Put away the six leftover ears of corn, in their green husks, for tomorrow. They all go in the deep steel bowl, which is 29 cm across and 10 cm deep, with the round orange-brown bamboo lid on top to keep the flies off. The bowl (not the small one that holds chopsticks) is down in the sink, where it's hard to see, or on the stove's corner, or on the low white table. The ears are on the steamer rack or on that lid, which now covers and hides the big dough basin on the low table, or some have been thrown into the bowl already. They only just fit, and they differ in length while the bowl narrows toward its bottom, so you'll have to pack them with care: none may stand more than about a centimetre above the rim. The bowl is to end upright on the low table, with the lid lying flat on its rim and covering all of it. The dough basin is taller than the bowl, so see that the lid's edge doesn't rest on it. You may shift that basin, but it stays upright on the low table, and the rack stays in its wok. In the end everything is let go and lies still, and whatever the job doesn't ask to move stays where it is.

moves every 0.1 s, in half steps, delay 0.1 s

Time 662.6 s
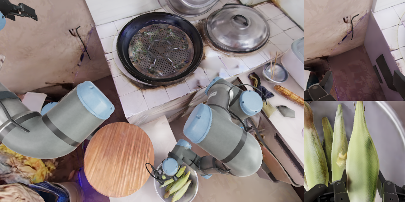C569 R532779231510599486444517581043 L364621391496587550600502505088

R500514500
R499514498
R500512500
R499512498
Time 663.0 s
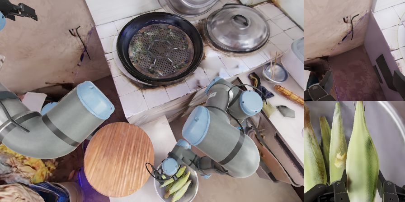C569 R532781231510599486444517581043 L364621391496587550600502505088

R500510500
R499510498
R500510500
R499512498
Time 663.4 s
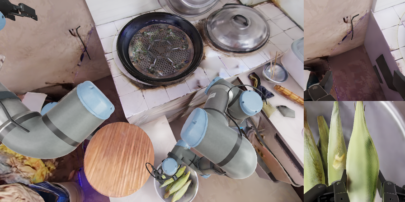C569 R532783231510599486444517581043 L364621391496587550600502505088

R500512500
R499512498
R500510500
R499510498
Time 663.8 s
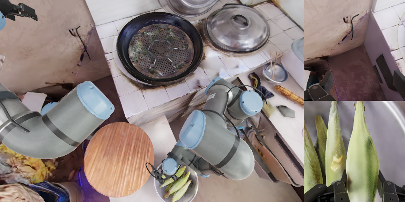C569 R532785231510599486444517581043 L364621391496587550600502505088

R499506498498500501514
R499504498498500501508
R500500500500500500508
hold
